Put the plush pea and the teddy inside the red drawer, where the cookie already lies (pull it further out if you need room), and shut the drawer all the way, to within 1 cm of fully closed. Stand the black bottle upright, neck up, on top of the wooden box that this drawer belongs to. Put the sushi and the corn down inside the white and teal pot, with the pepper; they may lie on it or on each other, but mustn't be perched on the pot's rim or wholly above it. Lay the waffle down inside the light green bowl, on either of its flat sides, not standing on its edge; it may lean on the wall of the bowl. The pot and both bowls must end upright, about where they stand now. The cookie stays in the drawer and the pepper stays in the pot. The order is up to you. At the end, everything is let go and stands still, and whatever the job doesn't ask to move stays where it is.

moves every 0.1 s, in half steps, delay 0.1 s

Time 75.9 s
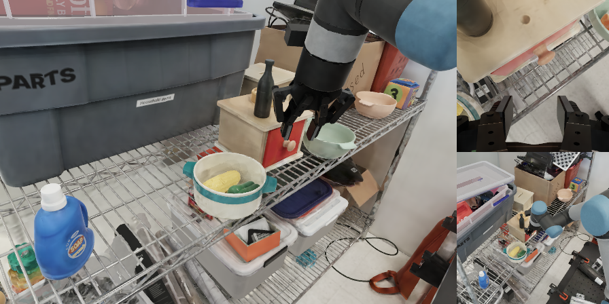C531 R540560373496597525598500519038

R642488603490354490500
R640486614490352490500
R632486622490356490500
R624488627490360490500
R603492611490382492500
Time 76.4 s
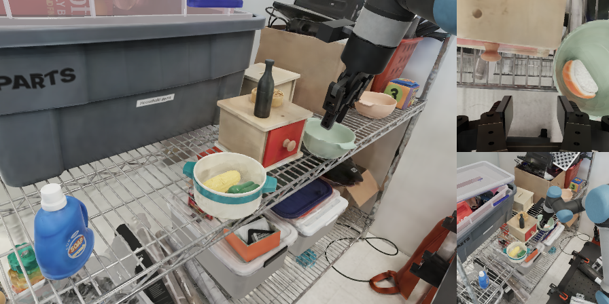C531 R559558387488598513563497577038

R583494595492404493500
R554498564493436497500
R532500538496462499500
R516502519498480500500
R508504507498490500500
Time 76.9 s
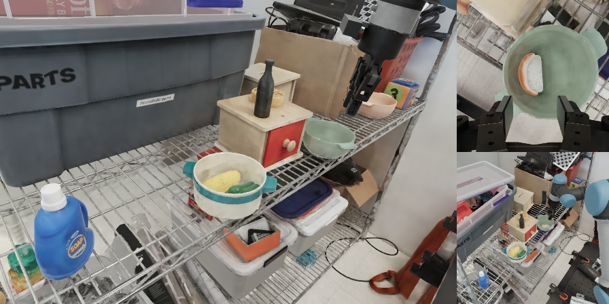C531 R570556401487599504522499597038

R502504502
R500504500
R500504500
hold
hold
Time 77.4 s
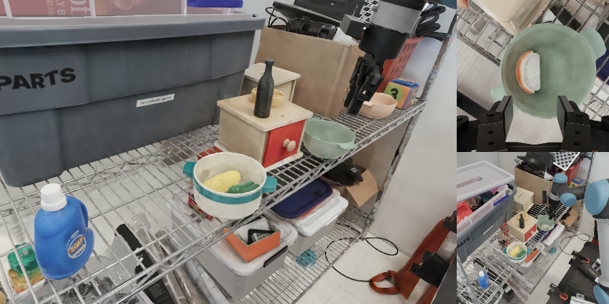C531 R571557401487599503519500598038

hold
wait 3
R489530504479498498500
R477560509457496499500
R469584510438492497500
R464600512428490497500
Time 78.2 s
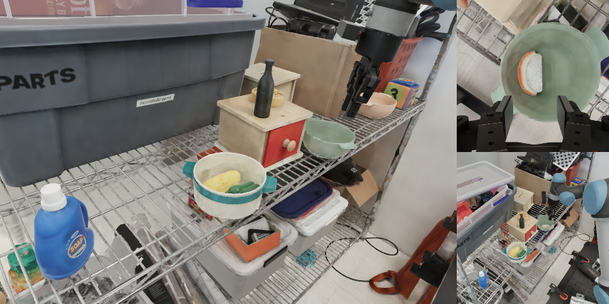C531 R570560402487599495519507598038

R468598503442492498500
R472594494459494498500
R479584488479496498500
R485576485492498500500
R490564492504498499500
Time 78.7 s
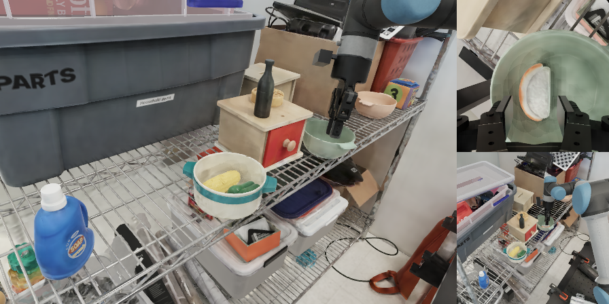C531 R566574402489594469516533593038

R494552499512500498500
R496538501512500498500
R496526501510500498500
R498516498506500499461
R497510496502500500461
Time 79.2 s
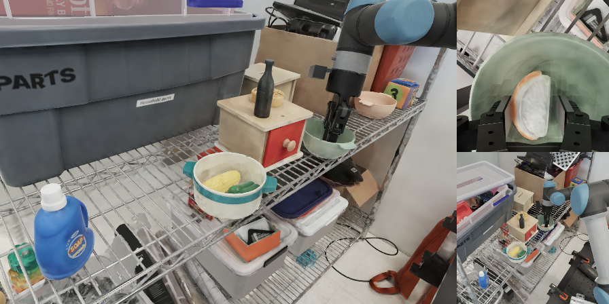C531 R565581403490596473516528595038

R499506496500500500461
R499504496
R499504496500500500469
R499504496500500500471
R499502496500500500471
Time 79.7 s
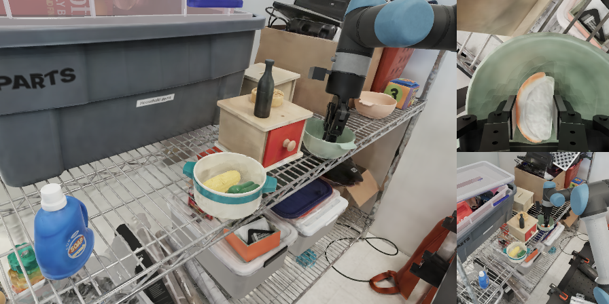C531 R565582403490596474516528595029

R499502496500500498471
hold
hold
hold
hold
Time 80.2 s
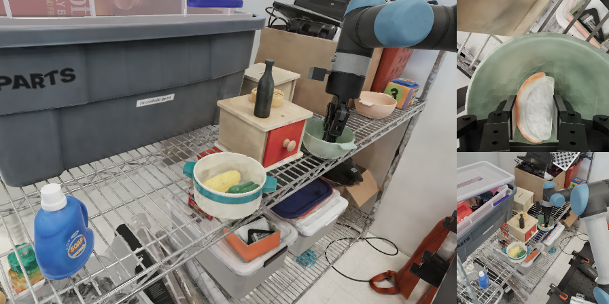C531 R565582403490596474516527595029

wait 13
R500468500
R503434504
R501400494498506500490
R500372488500512498490
R491370438504544491490
R484378393507576482490
R464400358508602478490
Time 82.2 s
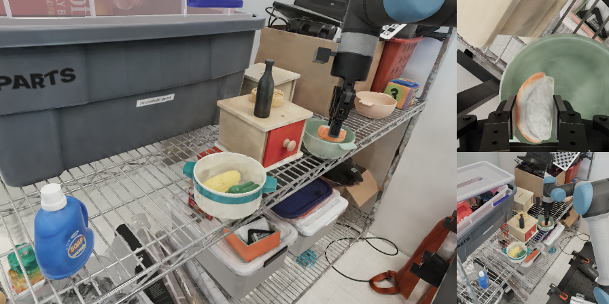C531 R565570399490596474523528593029

R446420338509618474490
R429438345510628471490
R418452360510634469490
R403464375512638469490
R392470385512640469490
